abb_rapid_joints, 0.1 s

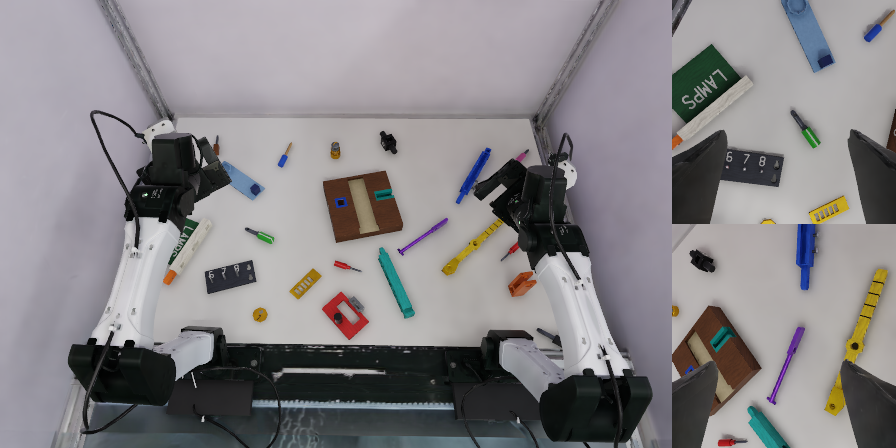R joints -1 56 51 -30 6 38, 308 -303 234, 82 -11 -56, -42 -78 -46, 87. L joints -3 65 69 -44 -17 -26, 314 329 273, 74 25 -62, 45 -88 18, 87. Camera -185 27 990, 49 1 -87, 1 -100 -1
T_ROB_R: MoveAbsJ [-0.7,55.9,50.9,-29.9,5.7,38.4], vmax, fine, tool0;
T_ROB_R: g_MoveTo 87.0;
T_ROB_L: MoveAbsJ [-2.8,65.3,69.0,-44.4,-16.9,-25.9], vmax, fine, tool0;
T_ROB_L: g_MoveTo 87.0;

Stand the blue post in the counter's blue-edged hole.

T_ROB_R: MoveAbsJ [-0.5,58.1,52.0,-27.3,7.3,37.2], vmax, fine, tool0;
T_ROB_R: g_MoveTo 50.1;
